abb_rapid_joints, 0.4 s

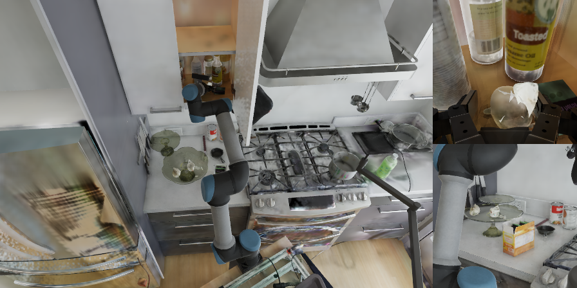R joints -191 -68 43 -121 -121 18, 734 -134 582, 60 -64 -48, -72 -69 1, 60. Camera -434 442 1503, 59 -32 -74, -48 -88 0
MoveAbsJ [-191.1,-68.2,42.7,-120.9,-120.6,18.5], vmax, fine, tool0;
g_MoveTo 60.5;

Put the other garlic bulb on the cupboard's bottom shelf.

MoveAbsJ [-191.1,-68.2,42.3,-120.8,-120.5,18.5], vmax, fine, tool0;
g_MoveTo 60.6;
